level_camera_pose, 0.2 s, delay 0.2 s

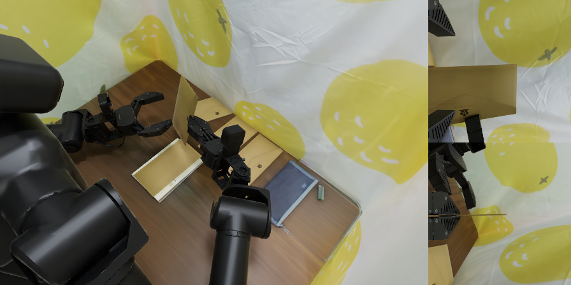R -68 662 512, -52 14 84, 84 28 47, 2. L -138 688 588, 94 -7 32, 32 0 -95, 107. Camera 838, -1 84 55, 100 1 0
R483666378448514584584528547002 L466672397594493532532500405107

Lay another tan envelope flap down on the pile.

R476667368438530573564464568000 L454675418589501545545500411108
